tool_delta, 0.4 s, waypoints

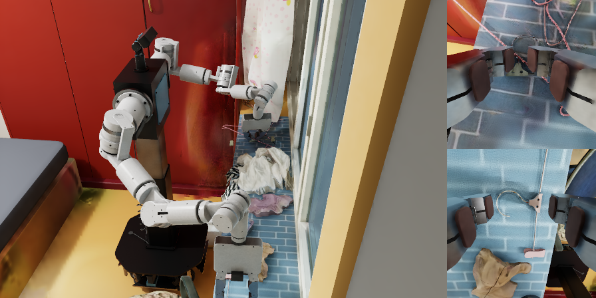R 46 1230 850, -1 100 -7, -100 -1 10, 100. L 174 1257 1965, -2 82 57, 100 0 3, 32. Camera 1276, 0 56 83, 100 0 0

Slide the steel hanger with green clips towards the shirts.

R500500500500500500499 L485503490497500503499
